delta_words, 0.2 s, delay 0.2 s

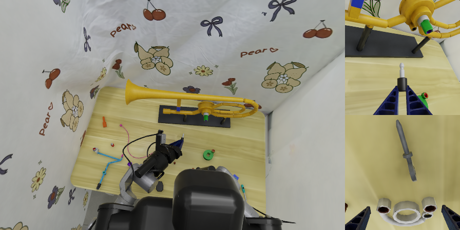R 104 1272 194, -25 96 9, -37 -1 -93, 86. L 58 1119 371, 59 38 72, 77 -54 -34, 11. Camera 1292, 1 91 41, 100 -1 0

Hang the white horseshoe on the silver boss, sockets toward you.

R left 1 down 7 tipaway 0 open 1 L right 0 tipaway 0 close 11
